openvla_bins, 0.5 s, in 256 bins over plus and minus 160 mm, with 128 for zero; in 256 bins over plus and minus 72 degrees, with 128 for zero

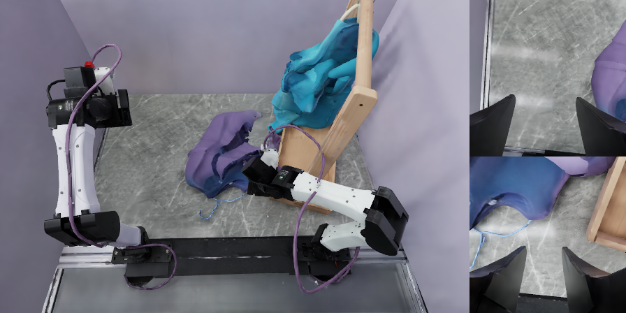R 80 112 930, -13 -5 99, 99 9 14, 42. L -359 -111 793, -8 -21 97, 99 -9 6, 71. Camera 956, 1 -52 -86

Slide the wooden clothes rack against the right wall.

146 128 128 123 142 131 126 128 128 128 128 128 128 210
